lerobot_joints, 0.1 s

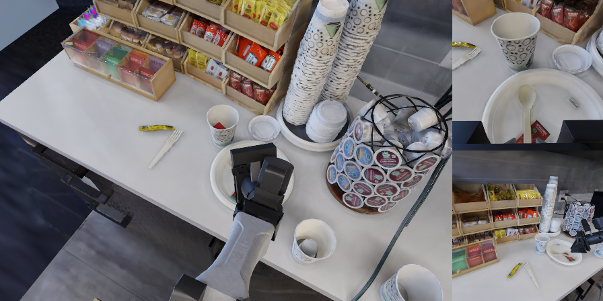R joints 7 110 70 -1 -30 -21, 469 130 66, 59 57 -57, 68 -73 -3, 25. Camera 150 -8 769, 46 28 -85, 51 -86 0
{"j1.pos": 7.1, "j2.pos": 109.8, "j3.pos": 69.8, "j4.pos": -1.1, "j5.pos": -30.0, "j6.pos": -20.9, "grip.pos": 34}

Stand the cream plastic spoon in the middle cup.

{"j1.pos": 6.8, "j2.pos": 110.4, "j3.pos": 66.4, "j4.pos": 3.9, "j5.pos": -30.6, "j6.pos": -22.2, "grip.pos": 36}
